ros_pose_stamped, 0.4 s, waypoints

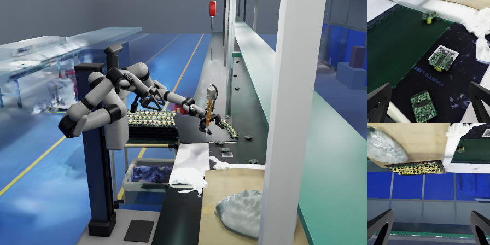R 280 -252 353, 78 -1 -62, 1 100 -1, 89. L 531 120 102, 64 -62 -46, -74 -65 -17, 89. Camera 540 -1687 804, -10 93 -34, 99 11 0
right_pose: {position: {x: 0.2800, y: -0.2515, z: 0.3525}, orientation: {x: 0.002, y: 0.900, z: -0.007, w: 0.435}}
right_gripper: {position: 0.0891}
left_pose: {position: {x: 0.5309, y: 0.1196, z: 0.1022}, orientation: {x: 0.759, y: -0.392, z: 0.499, w: 0.148}}
left_gripper: {position: 0.0891}

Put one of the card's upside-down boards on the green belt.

right_gripper: {position: 0.0889}
left_pose: {position: {x: 0.5333, y: 0.1450, z: 0.0528}, orientation: {x: 0.841, y: -0.269, z: 0.446, w: 0.145}}
